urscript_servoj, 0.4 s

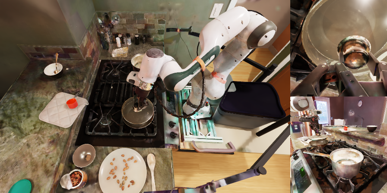R joints 26 -32 -4 -151 0 137 -9, 405 172 195, 24 15 -96, -52 86 0, 43. Camera 335 584 878, 3 -57 -82, -100 -6 0
servoj([0.4564, -0.5589, -0.0710, -2.6434, -0.0078, 2.3853, -0.1599])
rq_move(130)

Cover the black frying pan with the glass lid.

servoj([0.4588, -0.4956, -0.0766, -2.7200, -0.0035, 2.5246, -0.1670])
rq_move(246)
